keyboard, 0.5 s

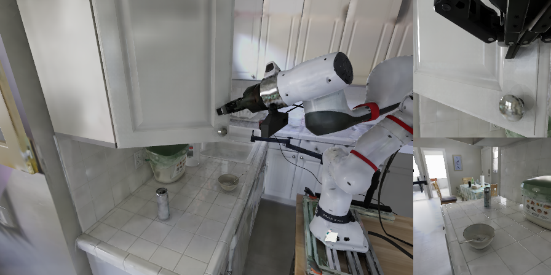R 45 169 649, -68 42 59, 65 -1 76, 0. Camera 956, 0 37 93, 100 0 0

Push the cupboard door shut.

> a22 r1 w64 q3
